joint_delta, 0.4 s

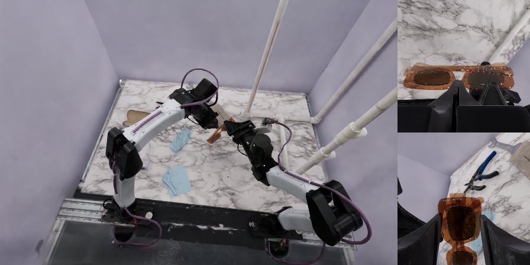R joints 31 75 29 44 10 56, 351 -90 215, 93 36 -4, 17 -53 -83, 46. L joints -39 109 108 -58 2 -80, 339 -27 221, 38 -36 -85, 53 -67 52, 0. Camera -158 10 923, 54 3 -84, 9 -100 2

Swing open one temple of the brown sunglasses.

R500500500499500500454 L487510471546491484500
